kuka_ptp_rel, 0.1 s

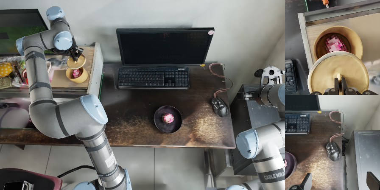R joints -72 -53 -112 -77 82 15, 373 -379 431, 49 1 -87, 1 -100 0, 88. L joints -68 -117 -62 -92 91 211, 684 453 290, -2 1 -100, 17 98 1, 8. Camera -115 5 1292, 49 6 -87, 3 -100 -5

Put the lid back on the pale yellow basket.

L: PTP_REL {A1 0.24, A2 0.72, A3 -1.11, A4 0.39, A5 0.00, A6 0.24}
L: GRIP(0.1)
